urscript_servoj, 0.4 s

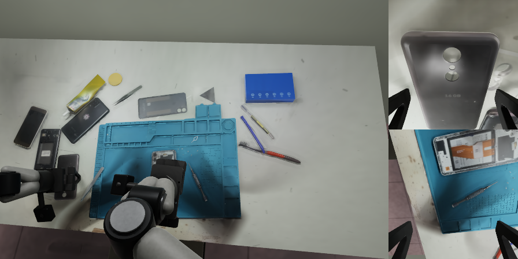R joints -54 74 -74 -141 -5 59 -57, 304 -190 166, 0 -1 -100, 100 -4 0, 89. L joints -52 57 -89 -106 -64 -13 -45, 325 183 13, 16 2 -99, -16 99 0, 89. Camera 277 -301 760, 30 12 -95, 9 -99 -9
servoj([-0.9447, 1.2914, -1.2896, -2.4691, -0.0959, 1.0336, -0.9987]) # right
rq_move(2) # right
servoj([-0.9032, 1.0024, -1.5515, -1.8462, -1.1220, -0.2350, -0.7798]) # left
rq_move(4) # left

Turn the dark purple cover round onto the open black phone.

servoj([-0.9051, 1.0039, -1.5521, -1.8523, -1.1192, -0.2303, -0.7834]) # left
rq_move(73) # left
